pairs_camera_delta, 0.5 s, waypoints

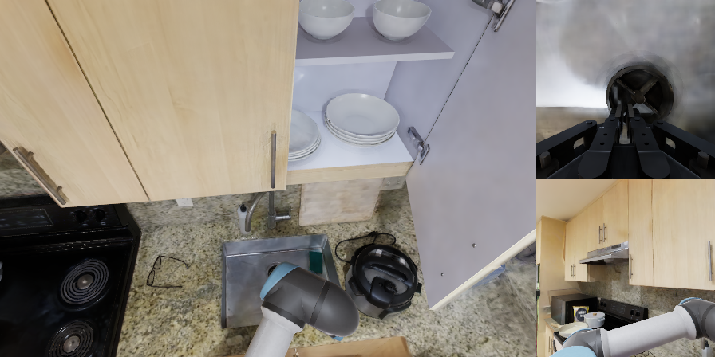R 157 579 1334, 0 66 75, 99 -11 10, 5. Camera 1432, 0 -66 -75

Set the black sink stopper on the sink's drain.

position x=-23 y=-17 z=-3 rotation rx=+0.0 ry=-1.1 rz=-1.2 grip=+17
